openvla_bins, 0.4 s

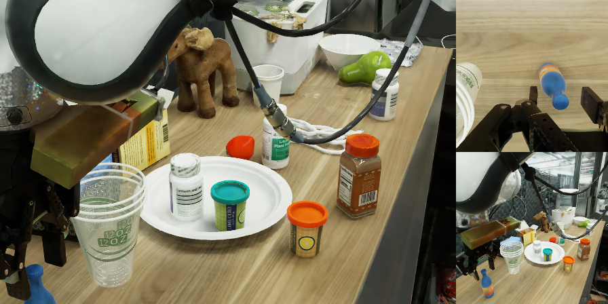R -180 114 634, 0 88 47, -39 43 -81, 47. Camera 504, 0 -88 -47

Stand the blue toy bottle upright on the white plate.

129 128 128 128 128 128 0
